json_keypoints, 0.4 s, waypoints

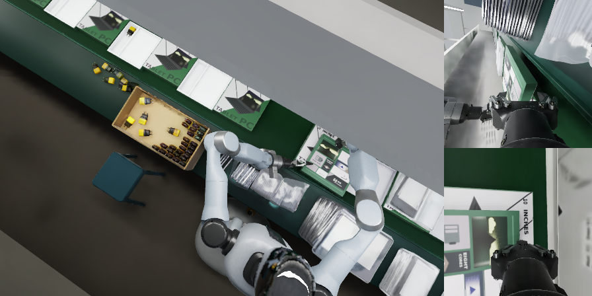R 745 -149 66, 28 -1 -96, 96 -5 28, 0. L 530 -70 65, 46 -82 -34, -17 30 -94, 85. Camera 137 264 1368, 17 10 -98, 53 -85 0
{"right": {"points": [712.0, -147.9, 181.7, 735.7, -148.2, 63.7, 754.9, -149.2, 69.2]}, "left": {"points": [474.1, 28.2, 106.4, 520.7, -54.3, 16.1, 538.3, -85.6, 114.3]}}

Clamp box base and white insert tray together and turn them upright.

{"right": {"points": [697.3, -148.3, 177.5, 716.5, -149.3, 58.6, 735.8, -150.3, 63.4]}, "left": {"points": [474.3, 28.3, 106.3, 521.2, -54.3, 16.5, 538.6, -85.2, 114.1]}}
